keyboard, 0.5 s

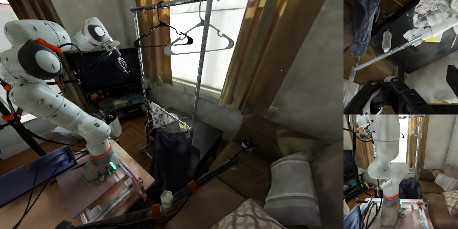R -330 273 931, 41 91 6, -14 -1 99, 56. Camera 1068, 0 57 82, 100 0 0

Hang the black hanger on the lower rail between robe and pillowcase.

> d10 r117 w15 i1 l8
